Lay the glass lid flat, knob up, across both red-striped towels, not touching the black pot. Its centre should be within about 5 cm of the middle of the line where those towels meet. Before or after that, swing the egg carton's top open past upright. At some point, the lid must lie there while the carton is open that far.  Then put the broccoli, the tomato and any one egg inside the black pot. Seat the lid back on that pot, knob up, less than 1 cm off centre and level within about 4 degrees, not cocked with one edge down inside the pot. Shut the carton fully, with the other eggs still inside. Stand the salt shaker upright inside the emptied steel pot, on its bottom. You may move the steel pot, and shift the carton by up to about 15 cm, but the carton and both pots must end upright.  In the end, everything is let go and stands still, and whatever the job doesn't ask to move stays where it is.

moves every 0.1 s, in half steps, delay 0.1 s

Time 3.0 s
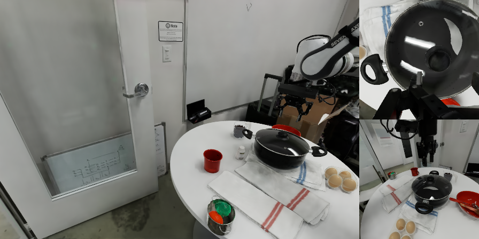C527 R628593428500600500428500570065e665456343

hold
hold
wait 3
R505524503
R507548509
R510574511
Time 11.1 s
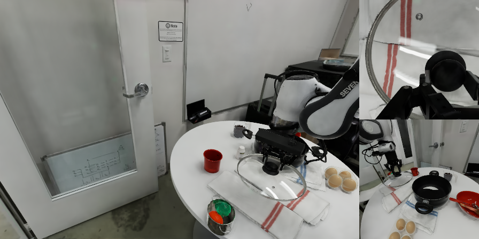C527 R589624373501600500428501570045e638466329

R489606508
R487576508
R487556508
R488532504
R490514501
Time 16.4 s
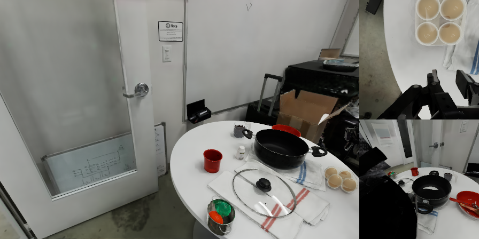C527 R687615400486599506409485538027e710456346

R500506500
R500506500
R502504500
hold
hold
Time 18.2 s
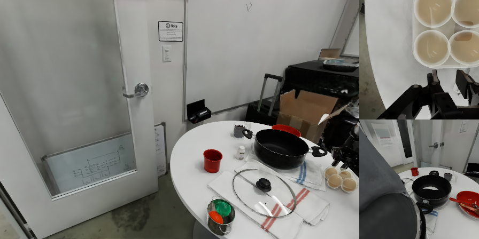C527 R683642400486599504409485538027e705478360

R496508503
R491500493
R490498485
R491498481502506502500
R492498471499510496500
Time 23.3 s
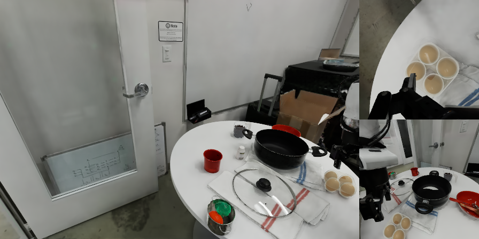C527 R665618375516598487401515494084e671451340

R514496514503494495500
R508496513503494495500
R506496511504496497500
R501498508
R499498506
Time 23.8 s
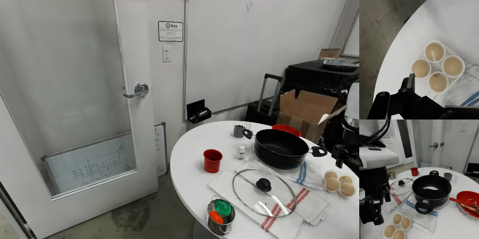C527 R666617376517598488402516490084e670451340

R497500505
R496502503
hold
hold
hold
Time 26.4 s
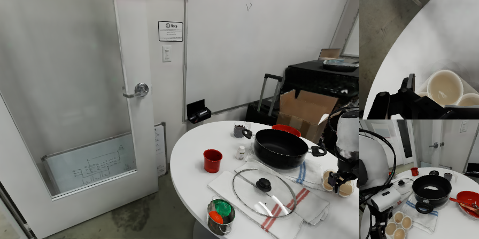C527 R670645369521597488402521498084e658476352

R451528509523522537500
R458524504516516528500
R472520500508512517500
R481514497503508510500
R484510498503506508500
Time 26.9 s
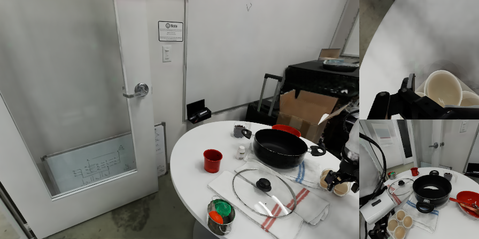C527 R666647370507600496400507507084e661480355

R484506498501504506500
R484504498501504506500
R486502500501504506500
R486498502503502506500
R488496504503502506500
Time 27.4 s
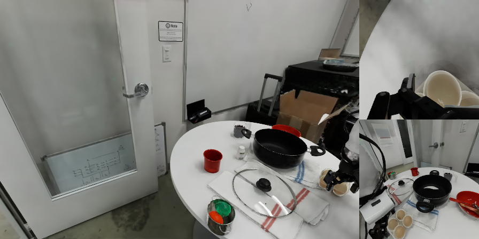C527 R665647370505600496400506508084e661480355

R488492502503502506500
R488490504503502506500
R488486504503502506500
R488484504503502508500
R488480504503502508500
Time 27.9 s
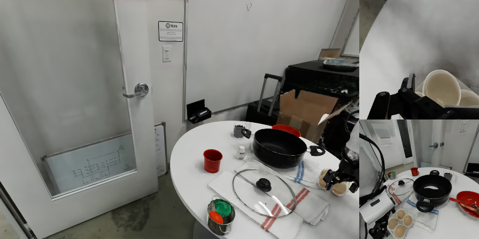C527 R664647371503600498400504508084e662480355

R488478504503500506500
R490476503503500506500
R490474503503500506500
R490472503503500506500
R490470501
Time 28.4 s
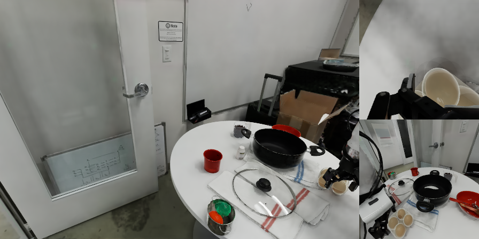C527 R663645372502600499400502509084e662478355

R490470501
R492472501
R492472501
R494474499
R494474499
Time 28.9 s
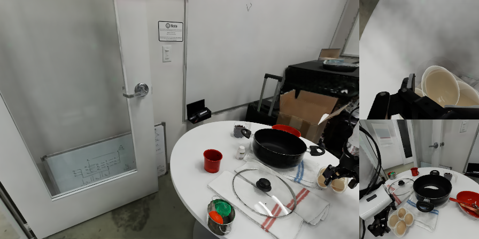C527 R662642373501600501400501509084e663475354

R494474499
R494474499
R496474499
R496474499
R495476497
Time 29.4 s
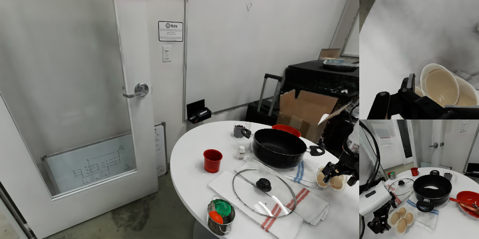C527 R660639374500600502400499510084e663473353

R497476496
R499480494
R501484492
R503488490
R505490489
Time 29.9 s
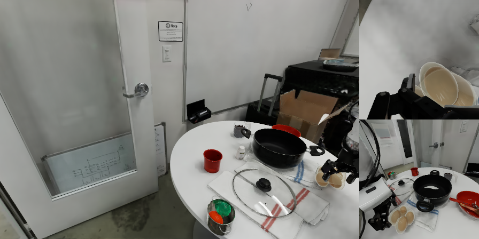C527 R659638374500600501400499509084e664471352

R507490491
R507492495
R506496497
R502498498
hold
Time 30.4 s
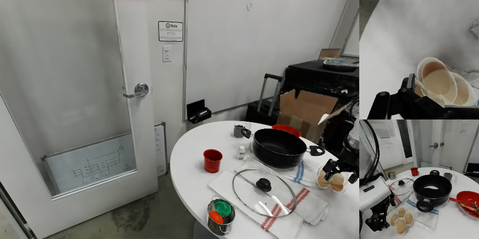C527 R660636373500600500400500509084e665470352

hold
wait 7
R501500496
R503498490500502500500
R505504489
R503512492
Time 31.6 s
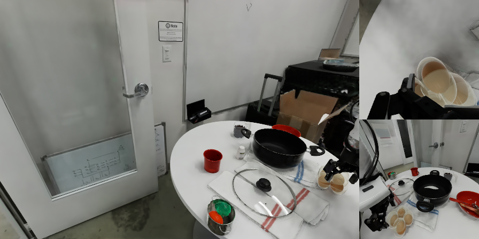C527 R661636372500600499400500509084e665469352

R502512498
R500514500
R497512505
R495512507
R491510509
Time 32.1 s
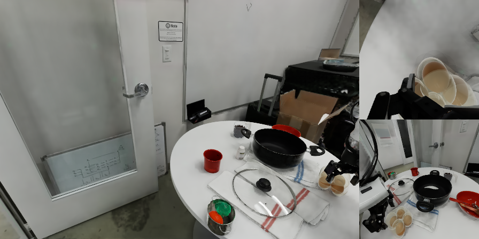C527 R661637371501600499400501510084e665470352

R490508512
R488506514
R488502514
R490500514
R492496511
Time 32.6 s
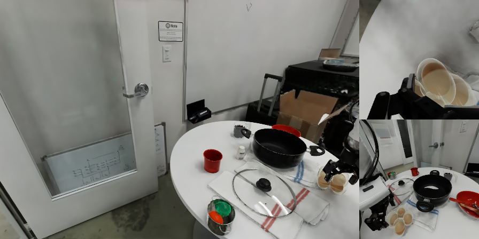C527 R659636372500600499400500509084e665470352

R492494511
R492490511
R492486513
R490482514
R490482516
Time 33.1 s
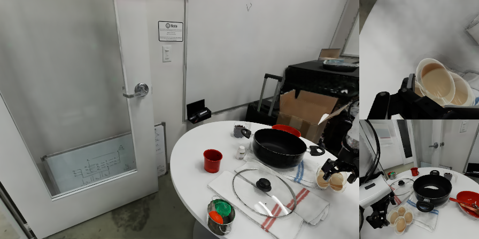C527 R658635373500600500400500509084e665468351

R488480516
R482478527503522504500
R475476540505540507500
R479466548508560513488
R485460553511572519488
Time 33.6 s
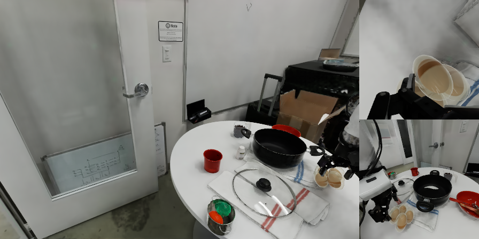C527 R655632378498600502403497523082e667466350

R501458552511578523478
R512460555512578529487
R516468540512562527480
R517474532514548526489
R511482519511530519486
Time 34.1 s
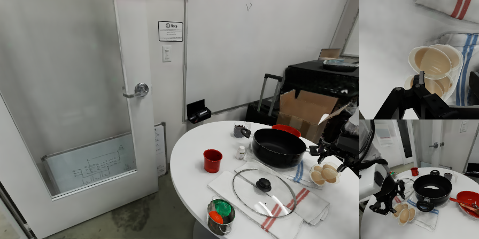C527 R656625386487599511422483560054e676463351

R503488508508518515492
R496494503505510509494
R494496503505508507500
R494498503505506505500
R496498503503506506500
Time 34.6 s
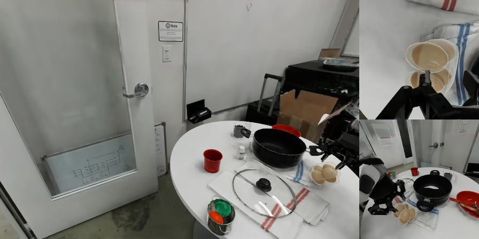C527 R657624387484598515426478564045e681463352

R496500503503506506500
R498502502503504504500
hold
hold
hold
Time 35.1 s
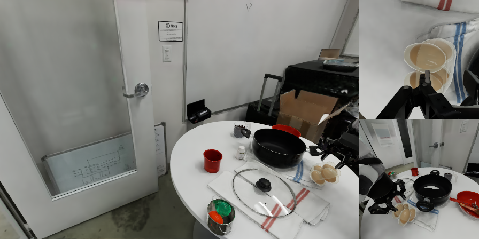C527 R656623387483597516428476565046e682463353

R502502498500498502460
R503500495500498500460
R500500498493498495460
R494500503488498488466
R489502506481496479475
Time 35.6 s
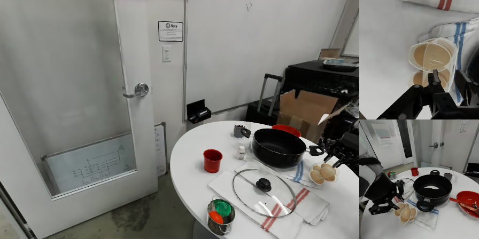C527 R657623387483597515428478565015e680461351

R483500508474494471484
R481504507471494466486
R482506503471494464488
R484508498471492464489
R487512494471492464492
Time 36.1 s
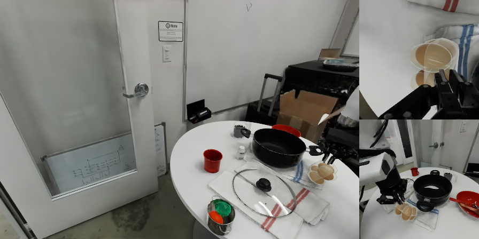C527 R654622389499600501423499564007e671458346

R492514489471494466493
R496516484473494466500
R498520484475494469500
R496522486478494471500
R498522488480496475500
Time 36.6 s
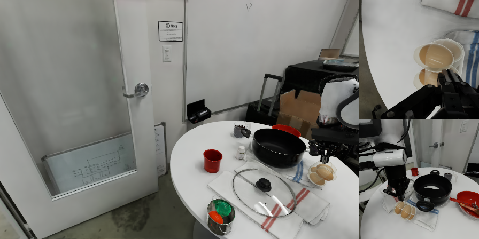C527 R652622388517598487422521559000e661459343

R500522488483496478500
R504522487487496482500
R506520487490498485500
R508520485492498487500
R510520484492498489500
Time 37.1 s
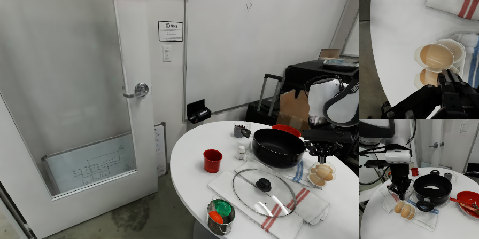C527 R650623388523596482423529557000e657461343

R510518484493498491540
R512518484493498491540
R512518484495498491540
R512518484495498491540
R508514489495498493532
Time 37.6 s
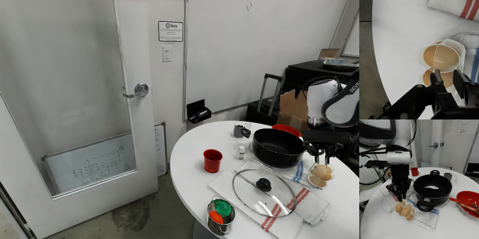C527 R651624387525595481423531556028e656462343

R505510491495498495523
R505510491497500494515
R499510496497498496506
R497510496
R497510496
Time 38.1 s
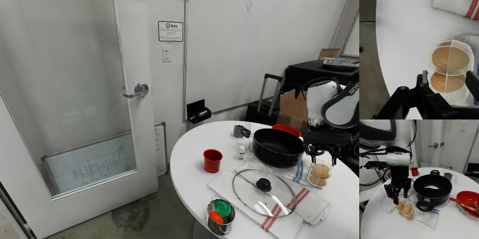C527 R652624387526594480424533556052e656463343

R497508496
R497508496
R497508496
R497508496
R497508496
R497508496
R497508496
R497508496
R497508496
R497508496
R497508496
R497508496
R497508496
R497508496
R497508496
R497508496
R497508496
R497508496
R497504496
R497498496
R498494500497502494500
R498488502495504491500
R496492515492504487500
R490494530492502487500
R488504530492502487500
R492514525492500487500
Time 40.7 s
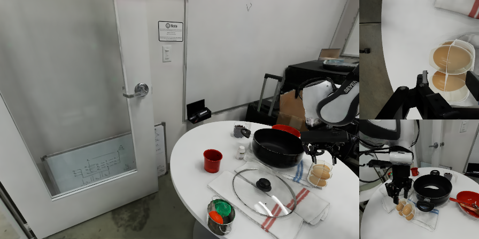C527 R652623388531592475427540556052e655465344

R494522517495500491500
R496530515497500492500
R503522506499500496500
R504508501502500500500
R506494499505500505500
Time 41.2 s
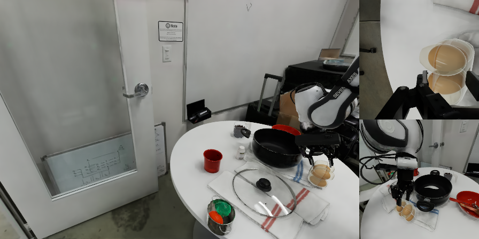C527 R653629388534590473429544555052e653469346

R506486497509500509500
R513484490512498514500
R518482481515498520500
R525484476516498524500
R530490471516498526500
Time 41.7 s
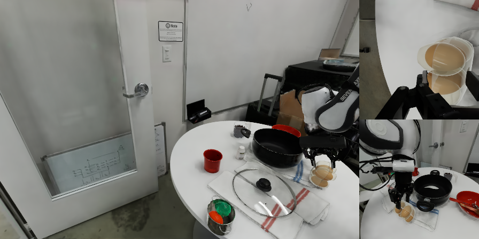C527 R656629387528594479426535558052e655467346

R532494469518498528500
R532498467518498530500
R533500465518498528500
R533504463516498526500
R529506465513498522500
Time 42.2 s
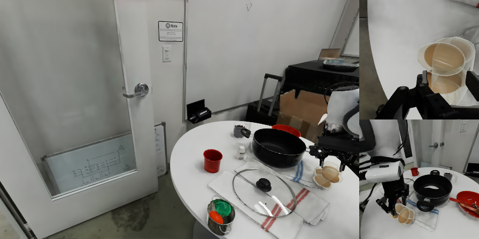C527 R661628384513599492422515561052e662462346

R524506468511498521500
R522512471508498517500
R522516471506498513500
R522522471504498512505
R522526471503496510505
